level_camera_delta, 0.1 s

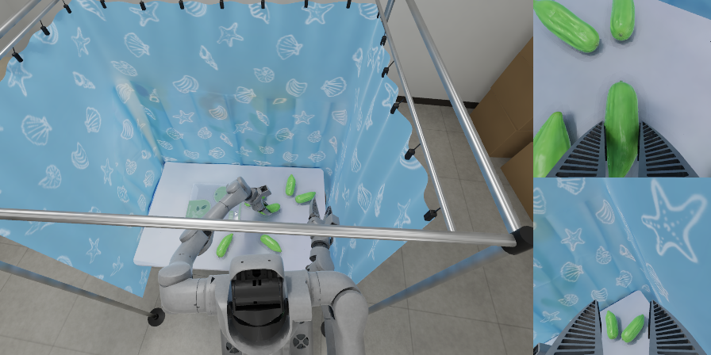R 218 1073 555, 16 37 92, 85 42 -32, 71. L -20 1376 686, 40 91 10, 37 -6 -93, 46. Camera 1417, -2 84 55, 100 2 0

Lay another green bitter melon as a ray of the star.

R500500500500500500501 L501503501500500499520
